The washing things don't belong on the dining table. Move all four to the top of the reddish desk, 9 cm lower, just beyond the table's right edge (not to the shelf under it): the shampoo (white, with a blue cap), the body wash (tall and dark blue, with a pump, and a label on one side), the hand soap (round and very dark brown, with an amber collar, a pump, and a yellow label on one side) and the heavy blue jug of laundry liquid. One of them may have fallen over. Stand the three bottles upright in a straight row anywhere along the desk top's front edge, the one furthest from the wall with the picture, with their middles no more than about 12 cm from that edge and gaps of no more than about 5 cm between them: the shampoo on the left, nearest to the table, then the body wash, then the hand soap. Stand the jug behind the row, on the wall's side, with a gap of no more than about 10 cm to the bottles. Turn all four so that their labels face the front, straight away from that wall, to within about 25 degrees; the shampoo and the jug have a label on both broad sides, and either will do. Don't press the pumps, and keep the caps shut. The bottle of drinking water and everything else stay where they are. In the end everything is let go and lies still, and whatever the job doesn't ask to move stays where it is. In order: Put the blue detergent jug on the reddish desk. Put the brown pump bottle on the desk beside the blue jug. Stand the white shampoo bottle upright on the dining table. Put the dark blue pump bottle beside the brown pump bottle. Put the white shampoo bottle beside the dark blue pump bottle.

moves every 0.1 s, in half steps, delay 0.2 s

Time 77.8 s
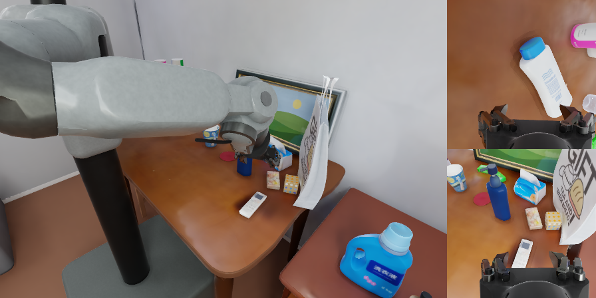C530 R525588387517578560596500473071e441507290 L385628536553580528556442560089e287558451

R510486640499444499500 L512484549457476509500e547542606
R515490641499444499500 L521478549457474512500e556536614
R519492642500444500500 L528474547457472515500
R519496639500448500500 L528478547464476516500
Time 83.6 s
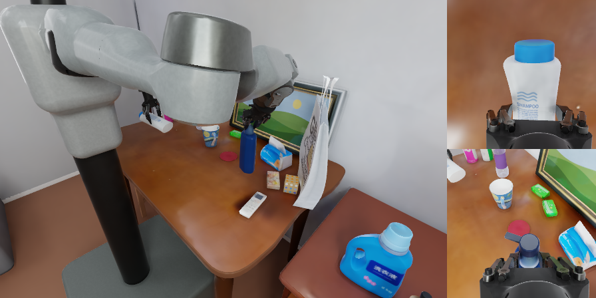C530 R526589442490579560599500516033e492512316 L403629547513599493555499583071e313560510

R530492438500550500490 L525488479516550515490
R533496438499550499490 L526490480518550513490
R533502435497550500490 L529490480517550511490
R533504435499550501490 L530488482519550509490
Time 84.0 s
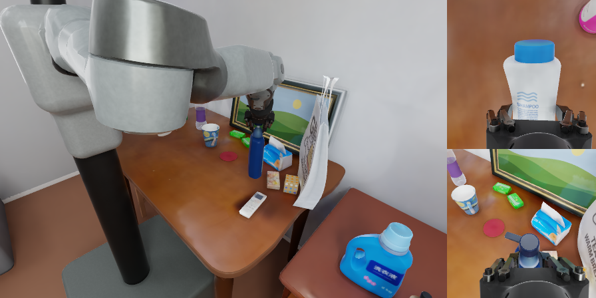C530 R533587430514579560598500478033e480509306 L407627543500600502582499558071e319550522

R535508429499550499490 L533488482519550506490
R535512423499550499490 L536488481519552506490
R532516421500550500490 L539490478519552503490e531482523
R532516418500550500490 L540488480518550501490
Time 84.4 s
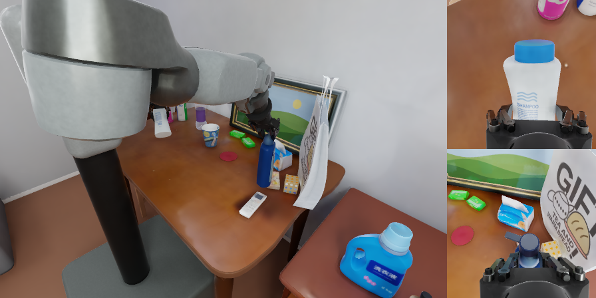C530 R540587417535579550583500444033e472507300 L413625540497599516597499525071e325545528

R530516411497550500490e477478490 L540488477520550499490
R527516408497550500490e483476492 L544488473520550499490
R524516406497550500490 L545488465520550496490e517490511
R524516403497550500490 L547488467520550493490e512484511
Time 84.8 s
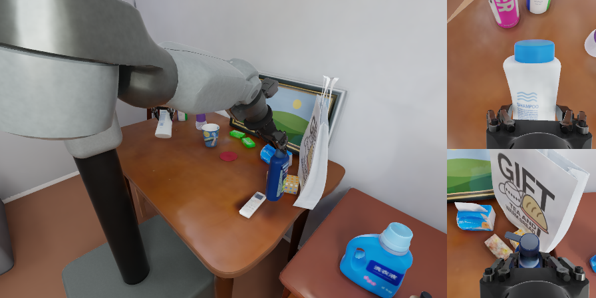C530 R547590400550579534556500417033e467505297 L420623536505595530599499488071e330543531

R526518404499550499490 L544486464521550492490
R527518405499550499490 L545486457519548491490
R531522407499550501490 L547486446518550489490
R539522411497550500490 L548486438516550488490
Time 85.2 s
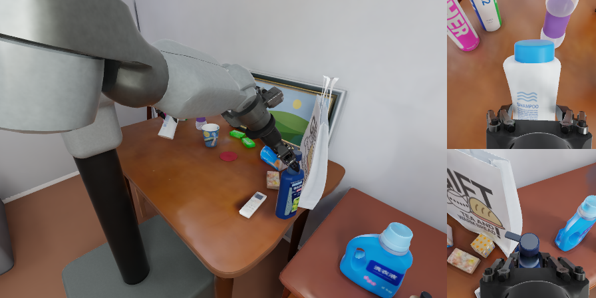C530 R553592381560579513521500402033e465504297 L430620530522589539588499453071e332542532

R546524417497550500490 L550484424514550485490
R549528423497550500490 L554482417514550485490
R555530425499550499490 L558482404512550484490
R556532427499550499490 L563480395511550483490
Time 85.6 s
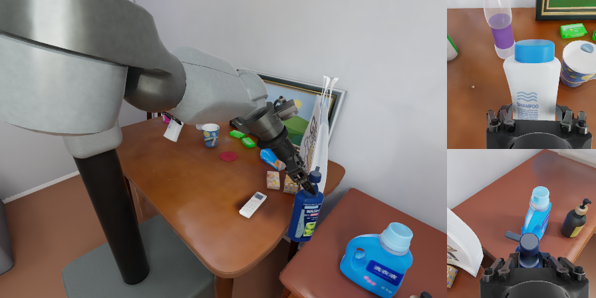C530 R561596363560580490483500401033e470506299 L441617518544581537565499424071e332543532

R559534427497550500490 L567484388509548481490
R562536429497548500490 L574486386508548480490
R566540431497548500490 L579492388505548477490e535538489
R566544431497550500490 L583494394505546474490e536538487
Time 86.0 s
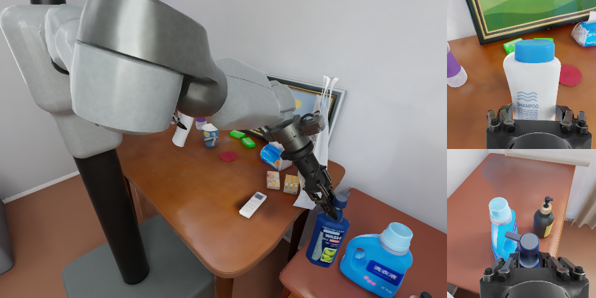C530 R572603348551580469447501415033e481509306 L455613497566571523534499406071e336547531

R564548434496548502490 L583500397503544476490
R560552438496544502490 L586502397502544474490
R542550454494530500490 L589506403499544472490
R528550469494518500490 L591510407499544472490
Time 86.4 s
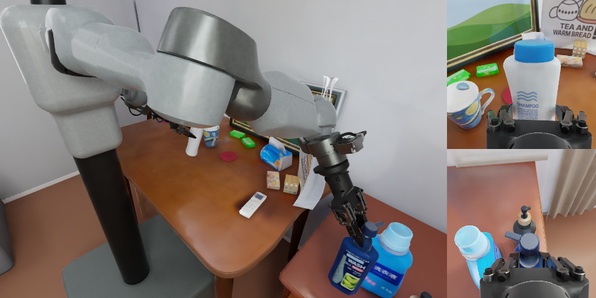C530 R584612335536580453421501439033e493513317 L472612474582557499500498400071e345554529

R512546484496508502490 L585518416497540473490e561538477
R504540490 L583524421495538476490e562544470
R498532493 L560536449495524485490
R498526490 L543538474497514489490
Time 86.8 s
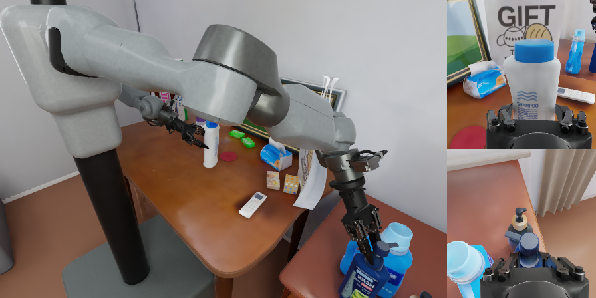C530 R589621330530580448414500450033e500516326 L490614454587540469467499406071e357559527

R501514490 L519540488500506494490
R500506489 L507540495
R498502490 L503530497
R498502490 L501522496
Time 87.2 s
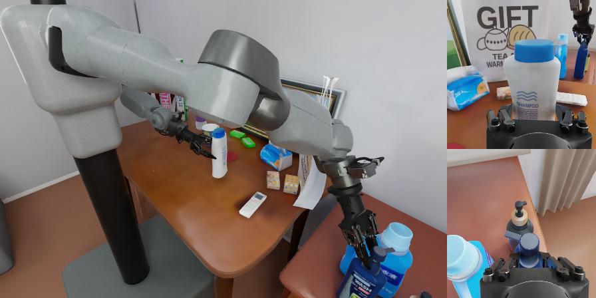C530 R589625331530580448414500450033e501518328 L497621448586534461459499409071e364564523

R500502492 L503508494
R498502490 L503500494
R500500492 L504494493
R501500496 L502494491
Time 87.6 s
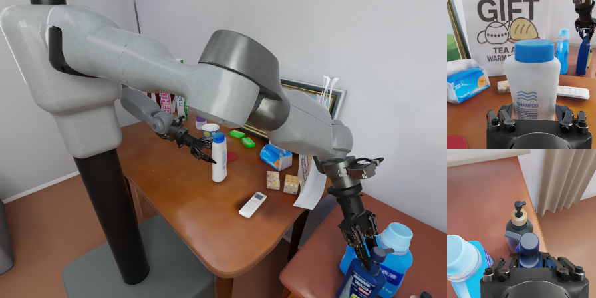C530 R589625330530580448414499450033e501518328 L497626449586534461459499409071e365566522

L502494491
L501496496
L501498499
L501498499
